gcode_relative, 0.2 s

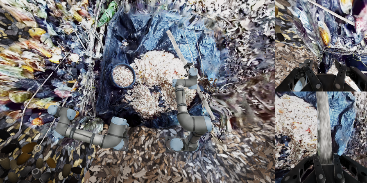R 713 -455 343, 33 -16 -93, 35 -90 28, 46. L 244 669 488, 3 -11 -99, 100 2 2, 83. Camera 13 5 1970, 30 5 -95, 2 -100 -5

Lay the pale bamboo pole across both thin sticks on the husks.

T1 G91 G1 X-14.6 Y39.5 Z16.7 A-3.7 B-1.9 C9.2 S5.9
T2 G91 G1 X20.7 Y-35.6 Z3.8 A-4.4 B-0.5 C-12.1 S82.5
